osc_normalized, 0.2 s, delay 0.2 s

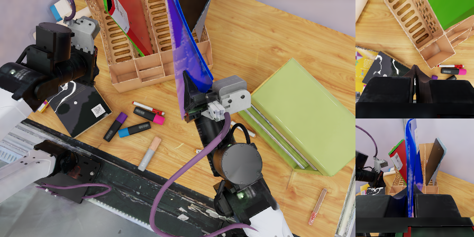R 308 43 319, 73 68 7, 68 -72 -10, 7. L 285 310 131, 61 1 -79, 5 -100 2, 0. Camera 155 1 749, 15 6 -99, 40 -92 0

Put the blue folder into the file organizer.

[0.183, 0.142, -0.023, 0.074, -0.080, -0.001, 1.00, 0.000, 0.000, 0.000, 0.000, 0.000, 0.000, 1.00]
